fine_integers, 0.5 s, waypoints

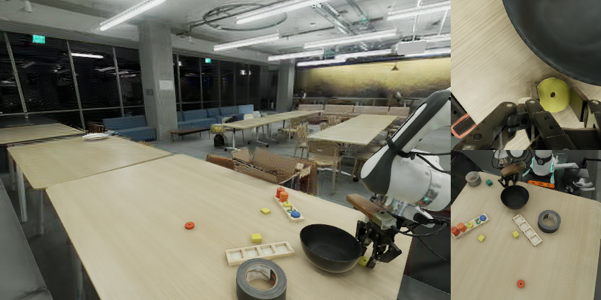R 284 -124 15, 19 24 -95, 79 -61 0, 36. Camera 189 554 508, 69 -68 -26, -71 -71 -1
28395,-12366,1471,-26767,-13144,-4166,3556

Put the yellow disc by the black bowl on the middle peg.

26499,-14323,9855,-26433,-13563,-4155,1961
